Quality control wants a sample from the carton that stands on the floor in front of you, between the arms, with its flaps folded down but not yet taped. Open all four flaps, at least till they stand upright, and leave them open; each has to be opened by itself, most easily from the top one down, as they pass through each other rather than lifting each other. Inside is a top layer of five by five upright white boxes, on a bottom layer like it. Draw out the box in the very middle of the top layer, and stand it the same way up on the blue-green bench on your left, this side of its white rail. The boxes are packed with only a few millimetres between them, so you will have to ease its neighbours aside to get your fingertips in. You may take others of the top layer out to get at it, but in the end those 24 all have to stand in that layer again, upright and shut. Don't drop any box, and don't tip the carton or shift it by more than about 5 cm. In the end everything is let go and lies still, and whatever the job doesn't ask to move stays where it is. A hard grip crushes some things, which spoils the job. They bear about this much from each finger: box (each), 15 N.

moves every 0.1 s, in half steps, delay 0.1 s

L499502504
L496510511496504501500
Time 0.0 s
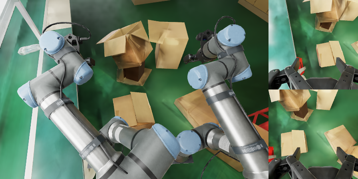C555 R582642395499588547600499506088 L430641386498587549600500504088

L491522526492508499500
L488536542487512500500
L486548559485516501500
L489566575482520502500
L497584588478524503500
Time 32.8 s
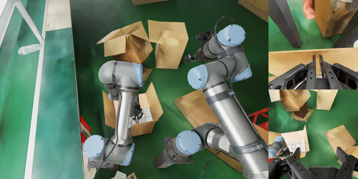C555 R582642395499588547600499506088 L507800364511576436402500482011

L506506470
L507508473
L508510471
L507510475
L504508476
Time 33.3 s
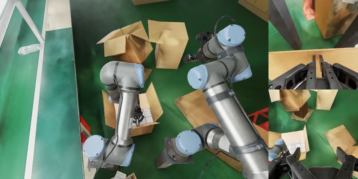C555 R582642395499588547600499506088 L508802358511576436402500482011

L505508479
L505508480
L504508482
L503506484
L503504484
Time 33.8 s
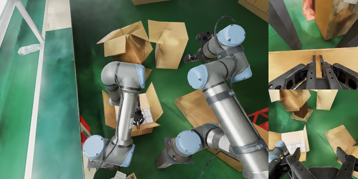C555 R582642395499588547600499506088 L509804354511576436402500482011

L503504486
L504490476
L508478465
L507478473
L503490491
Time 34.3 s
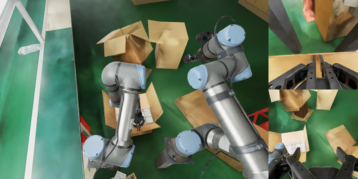C555 R582642395499588547600499506088 L510802348511576436402499482011

hold
hold
L498508512504500499500
L495530540513500500500
L489562583524500504500
L484590621535500508500
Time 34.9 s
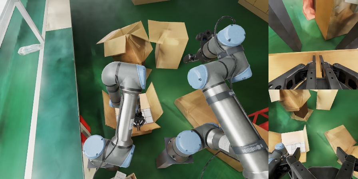C555 R582642395499588547600499506088 L510805353511579440402500482011

L477608648545498509500
L471614666549496510500
L465612670551494511500
L463602665551494511500
L463588646549492510500
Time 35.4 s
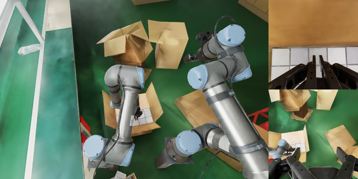C555 R582642395499588547600499506088 L504829388505596474402500480011

L465568621543492510500
L471550592533492509500
L479530556521496505500
L490514522508498503500
L497504503
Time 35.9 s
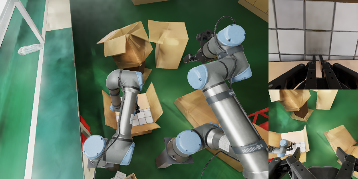C555 R582642395499588547600499506088 L498842411500600501403500475011

hold
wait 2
L503510499
L504518495
L502524494
L501522498
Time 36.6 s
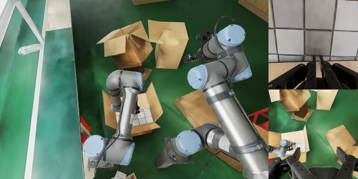C555 R582642395499588547600499506088 L498844411499600501403500475011

L499514504
L498508506
L496502505
L498502506
L496500505
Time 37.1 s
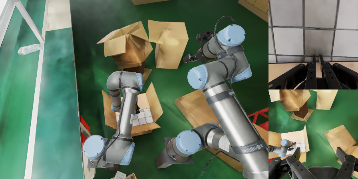C555 R582642395499588547600499506088 L498846412499600501403500475011

L497500508
L497490508
L497480508
L497464509
L497456509
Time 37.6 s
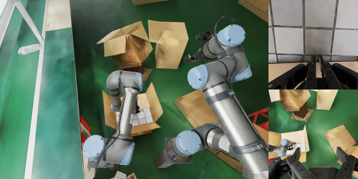C555 R582642395499588547600499506088 L498844412499600501403499475011

L495446513
L497442516
L499462504518500504500
L501484490533500507500
L503510486541500510500
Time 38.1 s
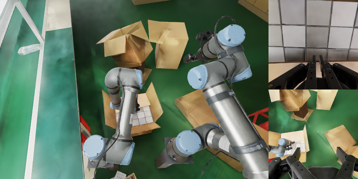C555 R582642395499588547600499506088 L497834414498600507403500475011

L501526484535500510500
L501528490525500507500
L500522494527500507500
L499516502531500508500
L495502513533500509500
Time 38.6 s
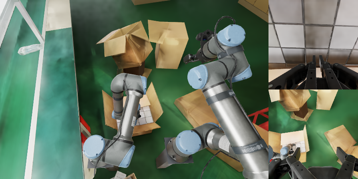C555 R582642395499588547600499506088 L498838412492594533403500475011

L493484525527500507500
L491456533527500507500
L493440533529500508500
L490426543529500508500
L488424553527500507500
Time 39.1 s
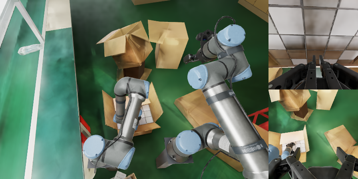C555 R582642395499588547600499506088 L496830419486583555403500475011

L486420565517500506500
L485422569506498502500
L482426576500498500540
L482432578500500500540
L486454561500500500540
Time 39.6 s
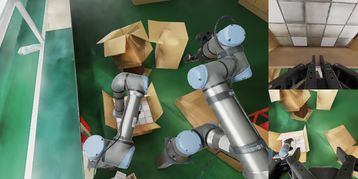C555 R582642395499588547600499506088 L493813434483577562403500474019

L491470544500500500532
L494484530500500500520
L494484530500500500507
L494484530
L494484530
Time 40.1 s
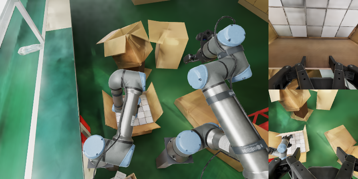C555 R582642395499588547600499506088 L491807443483577562403500474058

L495486526
L495490526
L495490528
L493490532
L493488532
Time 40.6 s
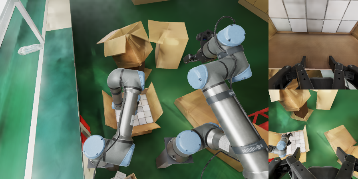C555 R582642395499588547600499506088 L490804449483577562403500474058

L493490532
L493488532
L493492525
L493492527
L494494530
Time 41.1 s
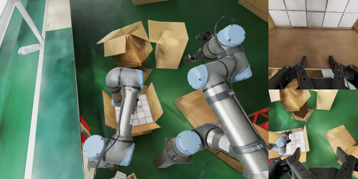C555 R582642395499588547600499506088 L489802456483577562403500474058

L493494533
L493494532
L493496532
L493494533
L494496530
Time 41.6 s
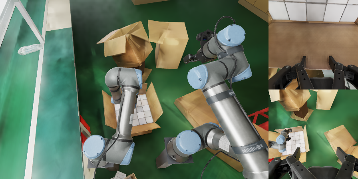C555 R582642395499588547600499506088 L487801463483577562403500474058

L493500527
L495502528
L493504527
L493506525
L493506521
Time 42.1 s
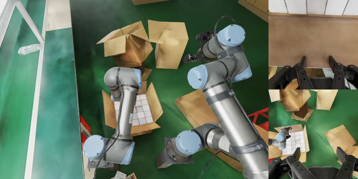C555 R582642395499588547600499506088 L486800470483577562403500474058

L495506520
L494504517
L497504516
L495506513
L496506511
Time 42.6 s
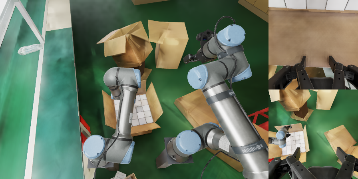C555 R582642395499588547600499506088 L485801474483577562403500474058

L497506509
L495488515
L494472523
L495474520
L498488512
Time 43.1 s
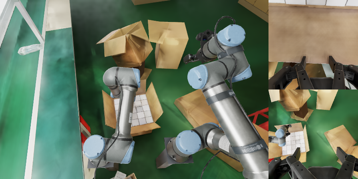C555 R582642395499588547600499506088 L484798478483577562403500474058

L499500502
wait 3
L499504497
L501510492498496495500
L503520484497490490500
L506532477495484484500
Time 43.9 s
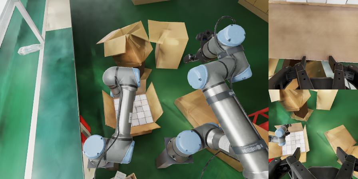C555 R582642395499588547600499506088 L484798478484577561404501473058

L508542471492480480500
L511550461489476477500
L511556455488470475500
L514562448486464472500
L516566442485460470500
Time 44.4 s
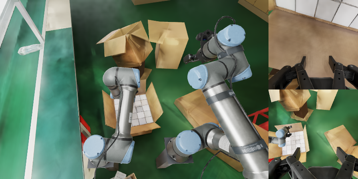C555 R582642395499588547600499506088 L486808470487584553412515455058

L518568436485456470500
L517568432482454471500
L516570427482452473500
L515568425479450474500
L516566421481448475500
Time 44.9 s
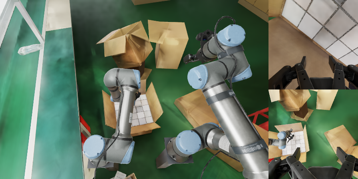C555 R582642395499588547600499506088 L490823456491592537439524424058

L516562421479446476500
L515560419480448478500
L514556422479448482500
L514550422480450485500
L514544429480454489500
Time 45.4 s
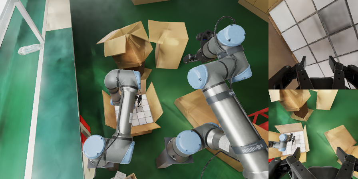C555 R582642395499588547600499506088 L493836438496598519480518404058

L512538432482458490500
L510534440484462492500
L508528446487466494500
L505524455489472496500
L505518466492480497500
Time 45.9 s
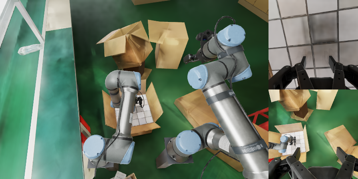C555 R582642395499588547600499506088 L495844425499600506513506401058

L503512480494488498500
L501506490
L501502496
hold
hold
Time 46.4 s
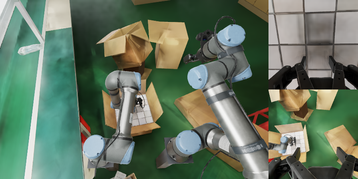C555 R582642395499588547600499506088 L496845421500600503520503402058

hold
L501502498500500500505
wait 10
L500502500
L499504502
L501506503
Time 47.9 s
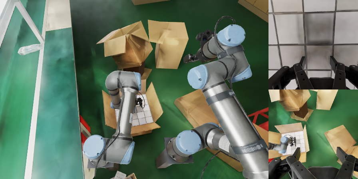C555 R582642395499588547600499506088 L496846421500600503520503402063

L501506504
L499504502
L499504502
L500504500
L500506500
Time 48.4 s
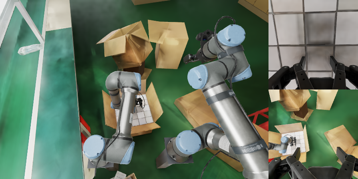C555 R582642395499588547600499506088 L496847421500600503520503402063

hold
L499504502
L499504502
hold
hold
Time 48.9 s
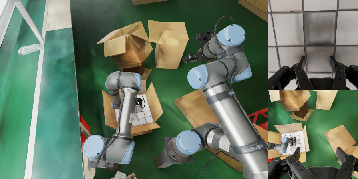C555 R582642395499588547600499506088 L496848421500600502520502402063

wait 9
L500502500
hold
hold
hold
hold
hold
L501502498
L500502494
L501502492
L501502490
L501502490
L502502488
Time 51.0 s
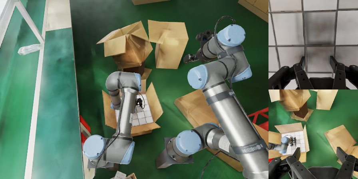C555 R582642395499588547600499506088 L496848421500600503520503402063

L502502488
L501502490
L501502490
L501502490
L502502488
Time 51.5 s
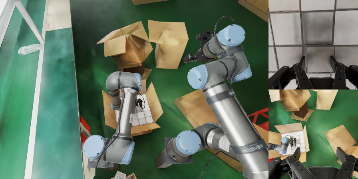C555 R582642395499588547600499506088 L496848420500600503520503402063

L501502490
L503502491
L503502492496500501500
L502502494494500500500
L501504496490500499500
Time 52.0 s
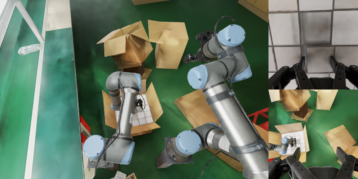C555 R582642395499588547600499506088 L496848419500600502520502402063

L501504498490500499500
L501502496494500498500
L502502494
L501500496
hold
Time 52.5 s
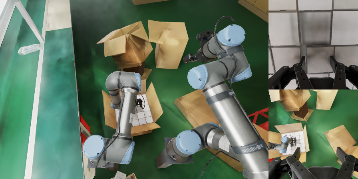C555 R582642395499588547600499506088 L496849419501600498520498402063

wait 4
L501502496498500499505
L501502496498500499505
hold
hold
hold
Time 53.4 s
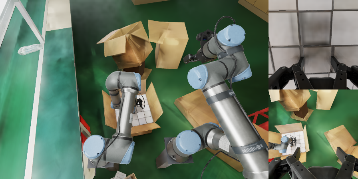C555 R582642395499588547600499506088 L497849419501600498520498402068

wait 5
L500502500
L499502502
L499504502497500501500
hold
hold
hold
hold
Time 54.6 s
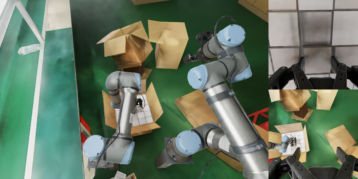C555 R582642395499588547600499506088 L496849419501600496520496402068

L498500499500500500505
L498500499500500500505
hold
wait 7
L499502502502500501500
L501502504506500500500
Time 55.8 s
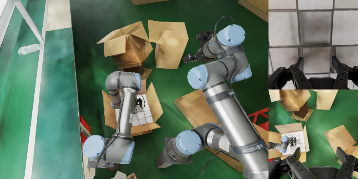C555 R582642395499588547600499506088 L496849419501600497520497402073

L501502504508500501500
hold
hold
hold
hold
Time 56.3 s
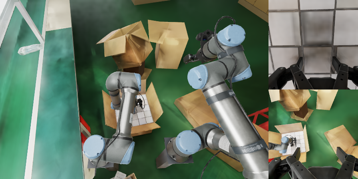C555 R582642395499588547600499506088 L496849420500600500520500402073

L501500498498502499495
L501500498500500500495
hold
hold
hold
hold
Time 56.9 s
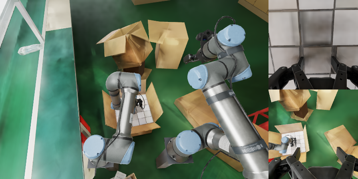C555 R582642395499588547600499506088 L496850419500600500520500402069

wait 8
L500498500
L500496500
L499492502
L499488502
L499480502
L500476500
L499468502
L500466500
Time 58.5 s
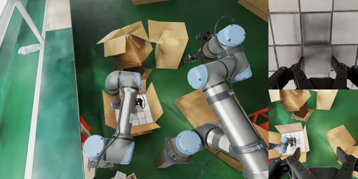C555 R582642395499588547600499506088 L496846419500600500520500402069

L499476502
L500490500
hold
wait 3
L499486502
L499472502
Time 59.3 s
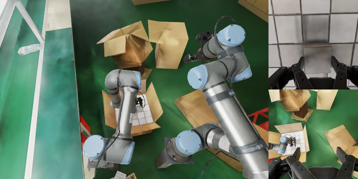C555 R582642395499588547600499506088 L496842419500600500520500402069

L499444502
L500424500
L500396500
L500384500
L499376502
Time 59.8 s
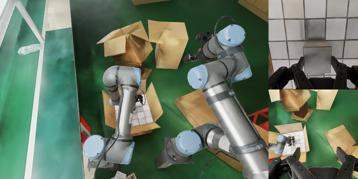C555 R582642395499588547600499506088 L496826419500600500520500402069

L497376501
L490378499
L480380495500498500500
L465386490500494500500
L453388488500492500500
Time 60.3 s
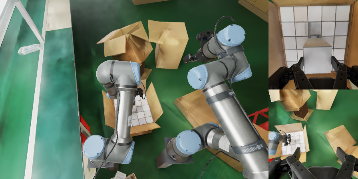C555 R582642395499588547600499506088 L494798419500600500521500402069

L444392485500490500500
L441392486500490500500
L440392484500490500500
L439392486500490500500
L437392485500490500500
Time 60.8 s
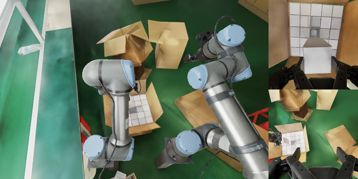C555 R582642395499588547600499506088 L481773415500600500528500404069

L437394485500490500500
L438392483500490500500
L440394484500490500500
L436398482500488500500
L432402483500488500500
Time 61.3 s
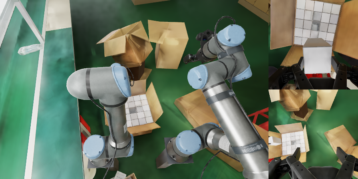C555 R582642395499588547600499506088 L467748412500600500536500407069

L420410479500488500500
L414416479500486500500
L405426476500484500500
L401430475500484500500
L397434473500484500500
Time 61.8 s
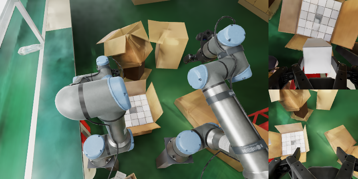C555 R582642395499588547600499506088 L448728407500600500546500411069

L396434475500484500500
L397434473500484500500
L396434475500484500500
L397432473500484500500
L396434475500484500500
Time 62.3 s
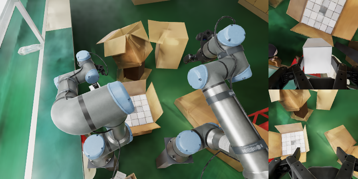C555 R582642395499588547600499506088 L425713400500600500557500418069

L397432473500484500500
L397434473500484500500
L397434473500484500500
L397434473500484500500
L408440477500486500500
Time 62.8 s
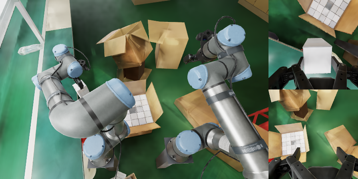C555 R582642395499588547600499506088 L401698394500600500567500426069

L419446479500486500500
L442464484500490500500
L458476488500494500500
L482490496
L492496499
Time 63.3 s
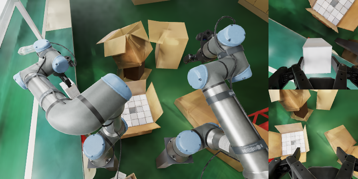C555 R582642395499588547600499506088 L386689390500600500573500432069

hold
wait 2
L454532493
L376594473
L348620457
L403580467
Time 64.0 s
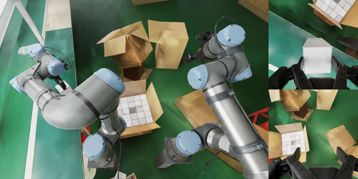C555 R582642395499588547600499506088 L373698388500600500573500432069

L472524488
L502500501
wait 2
L501502498
L500504500
L500504500
L500504500
